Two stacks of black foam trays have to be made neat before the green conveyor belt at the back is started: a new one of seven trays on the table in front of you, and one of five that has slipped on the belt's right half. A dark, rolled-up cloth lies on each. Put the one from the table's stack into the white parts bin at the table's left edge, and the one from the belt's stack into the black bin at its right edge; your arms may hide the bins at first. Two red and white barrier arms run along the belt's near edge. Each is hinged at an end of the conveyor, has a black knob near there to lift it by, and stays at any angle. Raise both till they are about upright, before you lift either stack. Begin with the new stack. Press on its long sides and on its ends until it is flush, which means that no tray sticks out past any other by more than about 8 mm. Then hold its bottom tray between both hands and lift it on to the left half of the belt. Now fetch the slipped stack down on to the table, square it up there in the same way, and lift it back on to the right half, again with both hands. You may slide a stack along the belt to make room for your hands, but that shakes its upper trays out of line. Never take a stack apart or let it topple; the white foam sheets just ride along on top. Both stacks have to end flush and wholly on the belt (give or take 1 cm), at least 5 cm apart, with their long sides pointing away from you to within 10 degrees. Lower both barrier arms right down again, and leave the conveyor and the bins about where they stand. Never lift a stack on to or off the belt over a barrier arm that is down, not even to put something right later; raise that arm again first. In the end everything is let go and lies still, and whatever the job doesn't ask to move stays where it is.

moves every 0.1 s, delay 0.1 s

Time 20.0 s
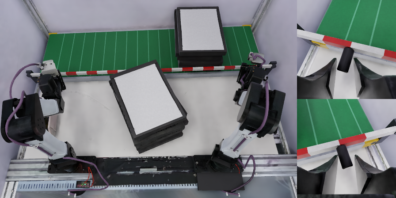C563 R608716400533530589594489469032 L376717396464533587593512534030

R508454505506501495477 L492456506506499503479
R517428506509503493477 L483431508510497505479
R526402507514504489477 L476411510514496507479
R534397505514504489490 L469414509513496507490
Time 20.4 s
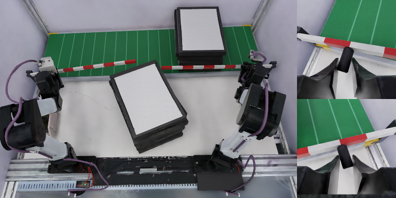C563 R608714400532534588595490470023 L376710396464534587593514533022

R540400504514505488490 L464420507512496506490
R549408502513505488490 L458427506511495505490
R555415500512506488490 L454433504510495505490
R559426497510507488490 L449440502509494506490
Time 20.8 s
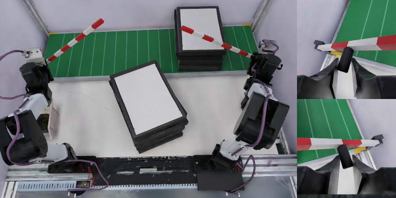C563 R613698401532532589595490470023 L369696396463533587593515534022

R561436494508508489490 L446447501507494506490
R560450492506509491490 L446457499506493506490
R557461491504509493490 L446464498505493505490
R556469490503509494490 L447471497504492505490
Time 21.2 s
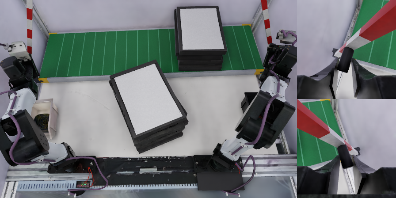C563 R625688402533529590594486470023 L359688395463533587593515534022

R555475489502509495490 L447476496503492505490
R552481488502510496490 L448482495503491505490
R550485487502511496490 L449486494502491505490
R540487487502510496490 L458488495502491505490
